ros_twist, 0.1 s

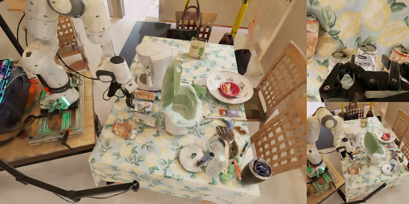R 389 -82 64, 14 -4 -99, 27 96 0, 72. Camera 343 -814 932, 16 62 -77, 97 -24 1

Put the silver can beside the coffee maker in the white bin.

twist: {linear: {x: -0.006, y: 0.001, z: -0.042}, angular: {x: -0.03, y: -0.06, z: -0.03}}
gripper: {position: 0.072}
